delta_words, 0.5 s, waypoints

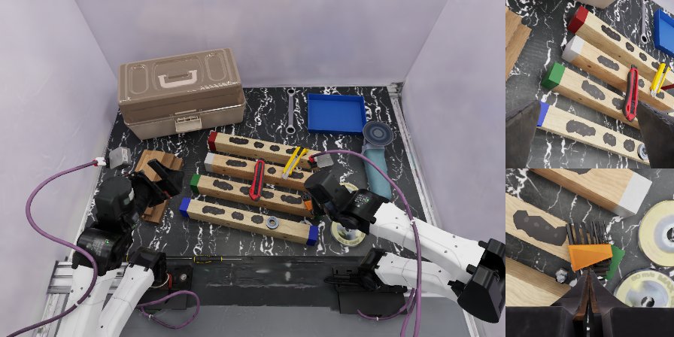R 171 820 375, -12 73 67, 98 -4 21, 0. L -235 694 379, 15 36 92, 85 -52 6, 91. Camera 947, -1 86 51, 100 2 0

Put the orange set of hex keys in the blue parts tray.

R right 2 up 3 away 16 tipnear 17 ccw 10 tipright 4 open 80 L right 0
